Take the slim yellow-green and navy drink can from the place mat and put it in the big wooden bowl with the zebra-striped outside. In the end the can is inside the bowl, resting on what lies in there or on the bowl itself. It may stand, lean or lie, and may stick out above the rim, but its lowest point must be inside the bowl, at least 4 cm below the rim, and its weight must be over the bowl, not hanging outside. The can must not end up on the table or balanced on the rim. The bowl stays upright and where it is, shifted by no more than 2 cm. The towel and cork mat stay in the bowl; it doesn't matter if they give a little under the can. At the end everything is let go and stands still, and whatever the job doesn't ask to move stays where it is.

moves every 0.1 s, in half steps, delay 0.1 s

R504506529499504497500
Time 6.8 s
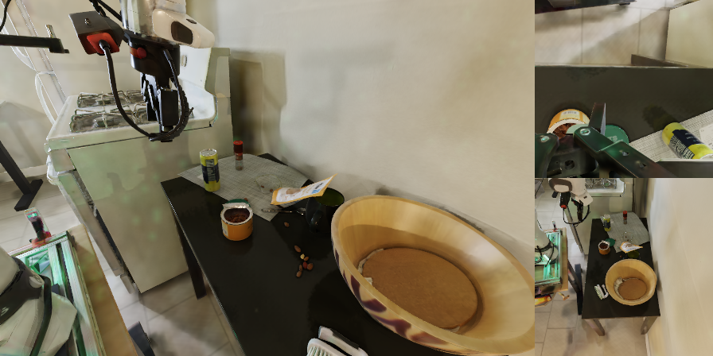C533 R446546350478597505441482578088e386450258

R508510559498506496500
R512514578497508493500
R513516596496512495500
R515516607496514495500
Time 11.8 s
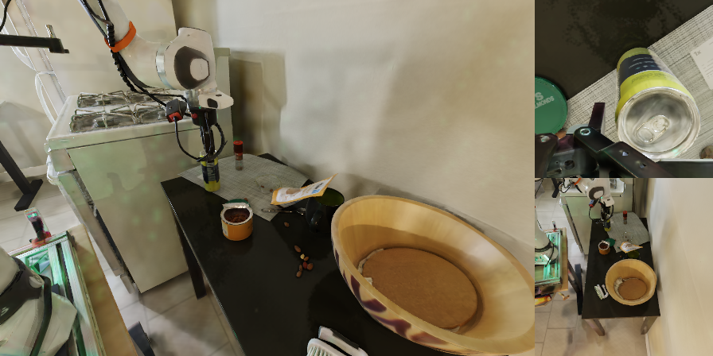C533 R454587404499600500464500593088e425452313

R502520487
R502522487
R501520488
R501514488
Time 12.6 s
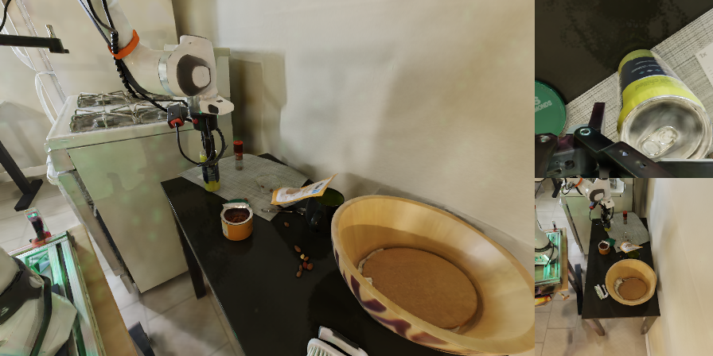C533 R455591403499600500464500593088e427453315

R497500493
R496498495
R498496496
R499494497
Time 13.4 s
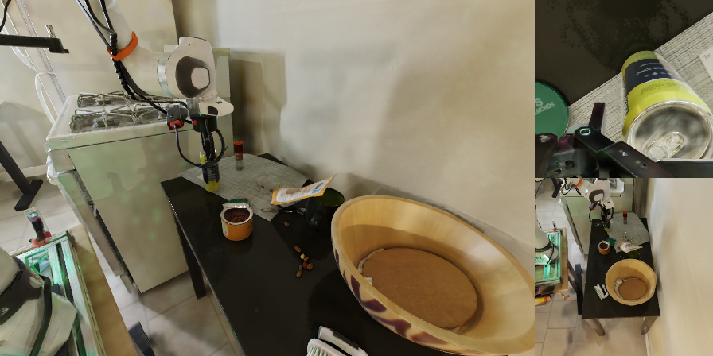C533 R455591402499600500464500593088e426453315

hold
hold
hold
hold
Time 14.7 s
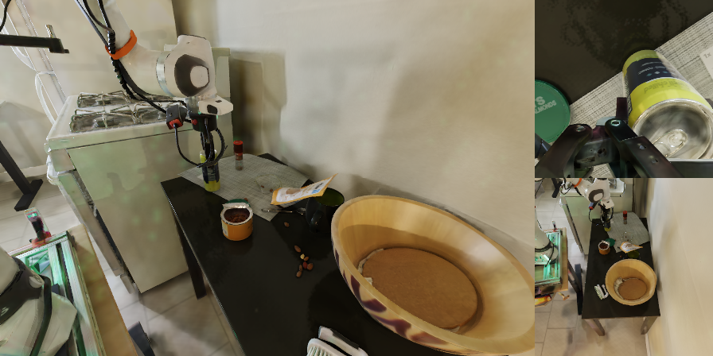C533 R455591402500600500464500593058e425452313

R500410500
R505368496
R508340496
R517332490501502498490
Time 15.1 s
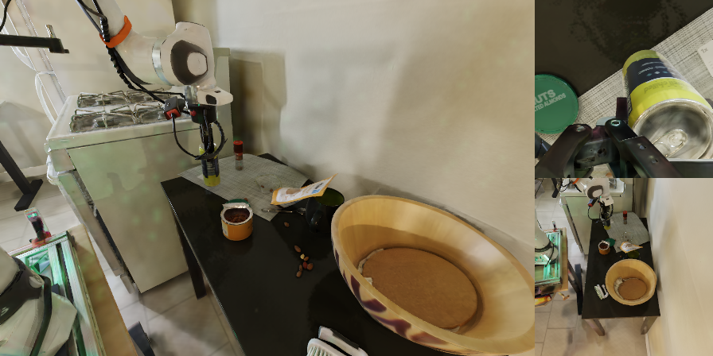C533 R455582401501600499466501594058e422450309

R525336481501504498490
R543350469501510496490
R559362460501514496490
R576382448501518496490
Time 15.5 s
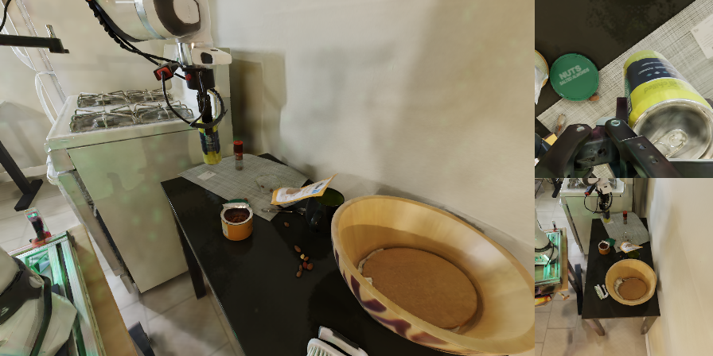C533 R459559397504600498470503595058e413445298

R586396440502520494490
R589422440502520494490
R585442442500520493490
R580458446498518492490
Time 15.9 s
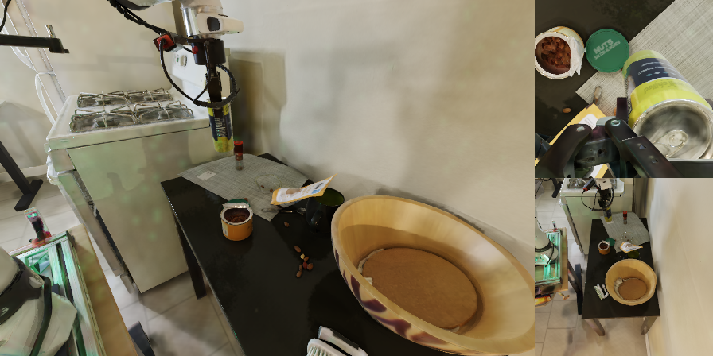C533 R471545388508600498481503598058e408444290

R580472446497518491490
R581480444498520489490
R581484444498520489490
R584488441499522487490
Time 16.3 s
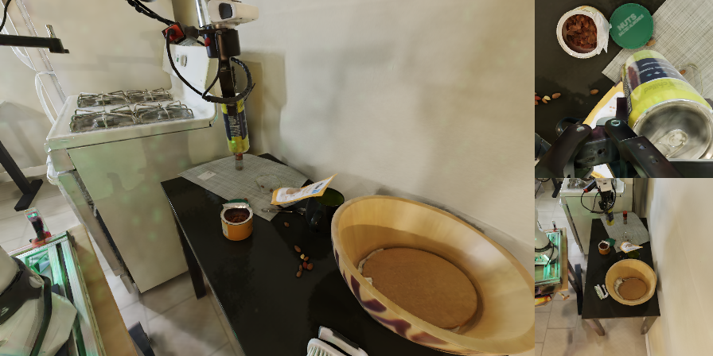C533 R482542379512599496491505599058e407443287

R585488442499522487490
R586490445500522486490
R588490446500520486490
R588490446501520484490
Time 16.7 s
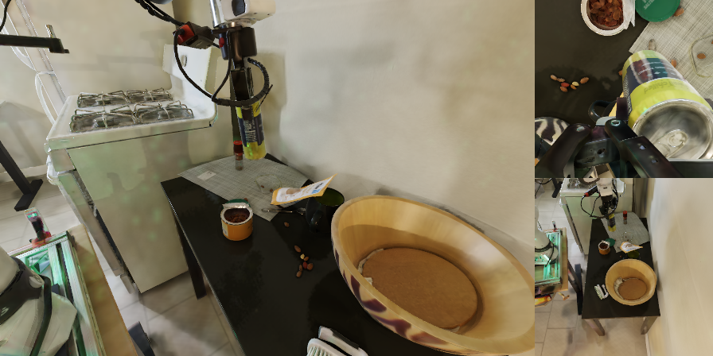C533 R493541370516598493503507600058e407443286

R588490446501520484490
R588492446501522484490
R590492445501522484490
R589492447500522486490
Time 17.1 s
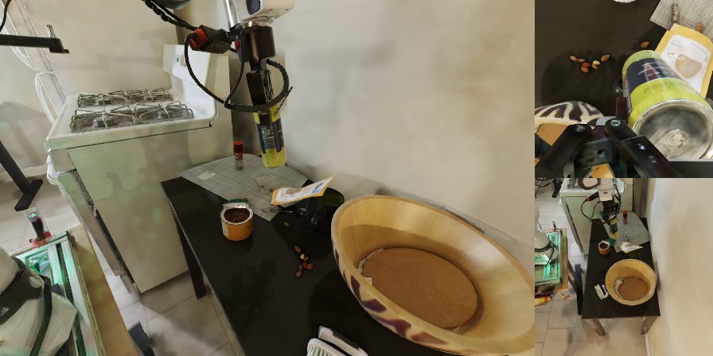C533 R504541360521597490516507599058e408443286

R591494448500520486490
R594496447500520486490
R596498451500520486490
R599500451501520488490
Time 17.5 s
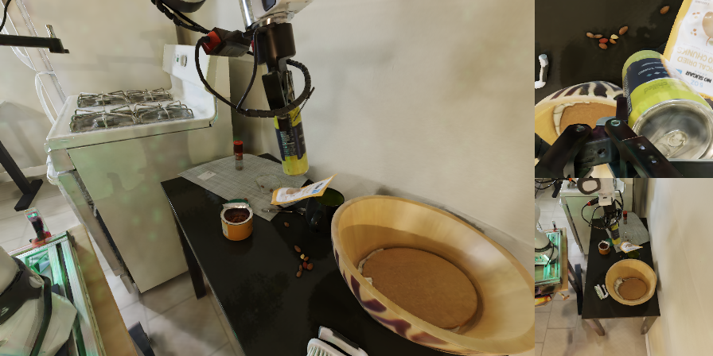C533 R514540351526596487528506596058e409443286

R600500452501518488490
R602498453499518487490
R606496454499518487490
R608496455499518487490
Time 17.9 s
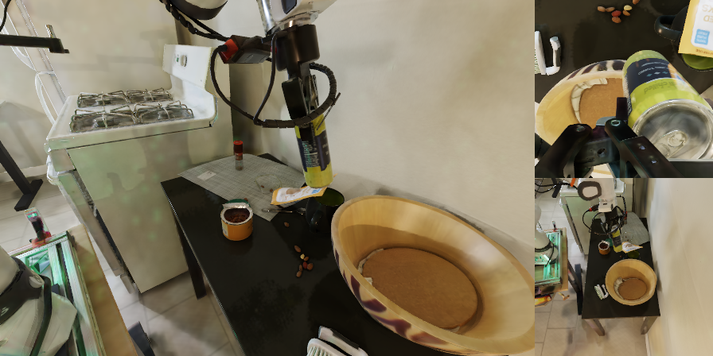C533 R525541341529594483538505592058e411443286

R609496458501516488490
R611502454500514490490
R611506454500514490490
R607508456498512492490
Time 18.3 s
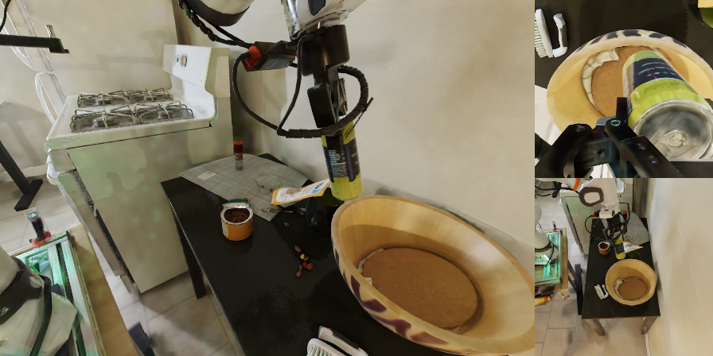C533 R536541332532593480547503588058e416444287

R590506471498508492490
R579510479497506493490
R572512483499504494490
R568512486499504494490
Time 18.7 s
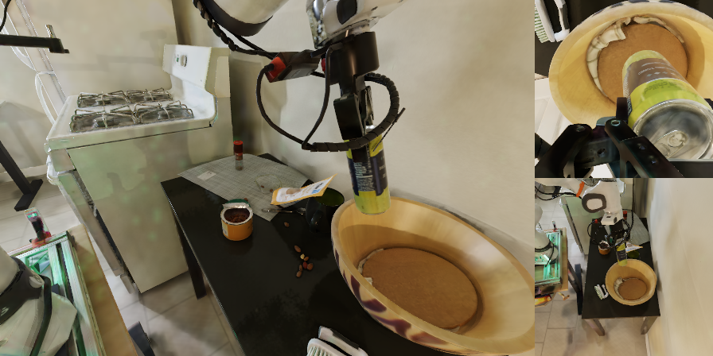C533 R544543326533592478552502586058e421445288

R565512486499502494490
R561510488499502494490
R556508492
R553506493
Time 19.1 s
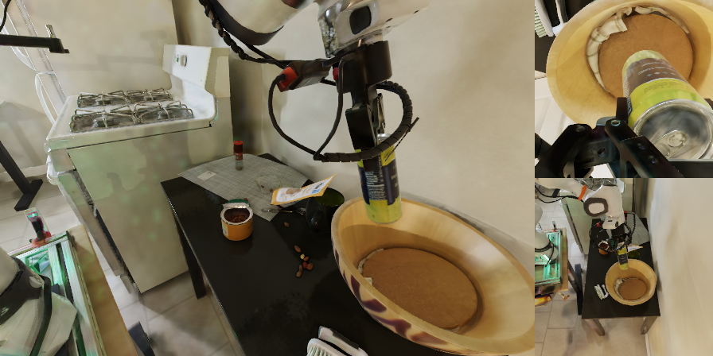C533 R548545323533591477554502584058e424445289

R552504492499500494490
R552504492
R549504492
R546502497
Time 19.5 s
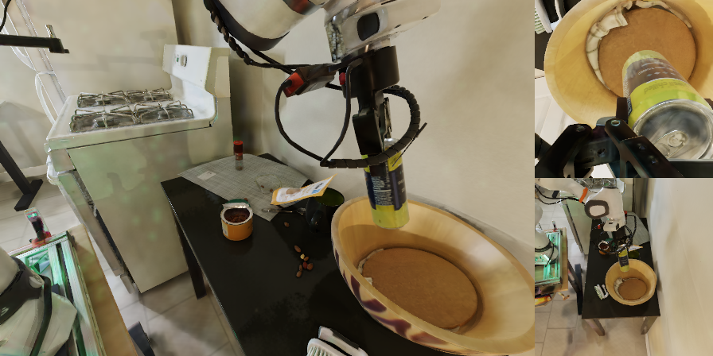C533 R550546321534591477555501584058e426446290

R542500499
R538500501
R538498501
R538498501
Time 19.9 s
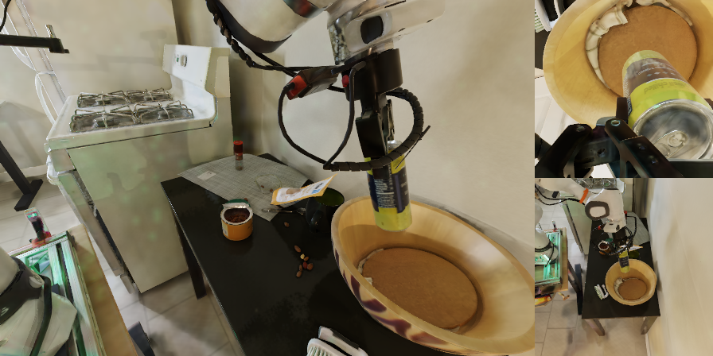C533 R551546321534591477555501584058e427446290

R532498502
R522500503
R512502503
R502500504
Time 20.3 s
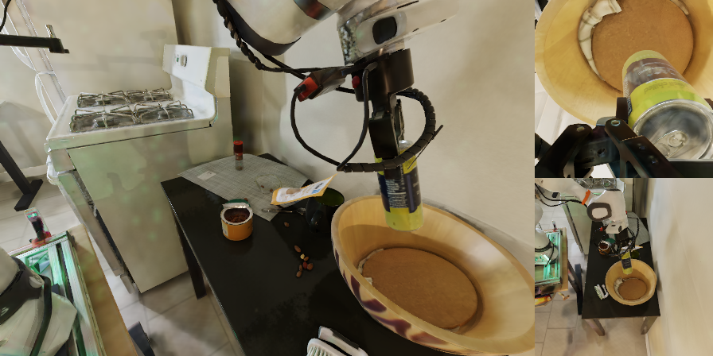C533 R556546321535590476555500584058e430447291

hold
R494498501
R494496498
R495498497
